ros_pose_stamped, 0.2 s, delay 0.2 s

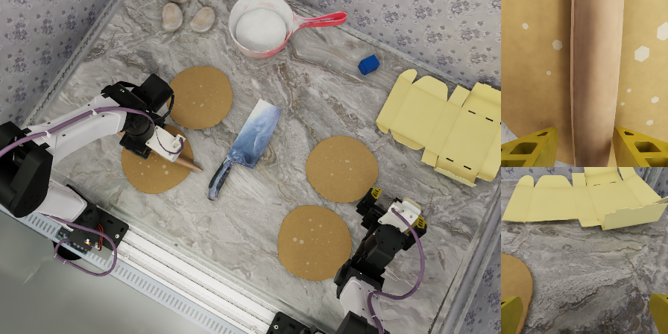R 375 -332 68, 89 -14 -44, -13 -99 5, 93. L 235 265 26, -4 0 -100, -100 -4 4, 39. Camera 104 -94 1062, 18 10 -98, 48 -88 0
right_pose: {position: {x: 0.3754, y: -0.3319, z: 0.0684}, orientation: {x: 0.847, y: -0.042, z: 0.526, w: 0.058}}
right_gripper: {position: 0.0930}
left_pose: {position: {x: 0.2354, y: 0.2655, z: 0.0255}, orientation: {x: 0.721, y: -0.693, z: -0.014, w: 0.014}}
left_gripper: {position: 0.0390}

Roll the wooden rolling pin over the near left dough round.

right_pose: {position: {x: 0.3755, y: -0.3319, z: 0.0686}, orientation: {x: 0.847, y: -0.042, z: 0.527, w: 0.058}}
left_pose: {position: {x: 0.2656, y: 0.2651, z: 0.0235}, orientation: {x: 0.719, y: -0.695, z: -0.002, w: 0.001}}
left_gripper: {position: 0.0383}
